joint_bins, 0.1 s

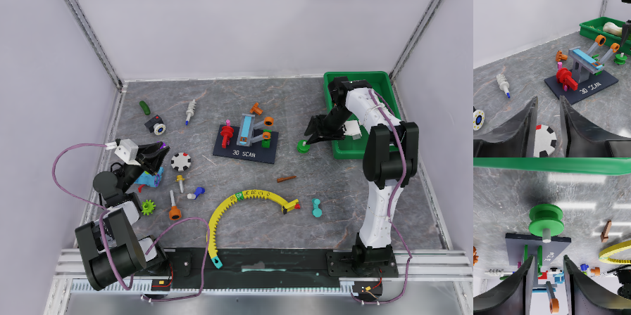R joints 6 121 99 -69 -15 91, 395 -183 84, -5 26 -96, -100 -8 3, 30. L joints 27 71 13 77 64 -17, 298 278 204, 77 -62 15, -63 -77 1, 23. Camera -149 24 948, 48 4 -88, 1 -100 -4

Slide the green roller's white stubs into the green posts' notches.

128 128 126 130 128 128 93 128 128 128 128 128 128 73
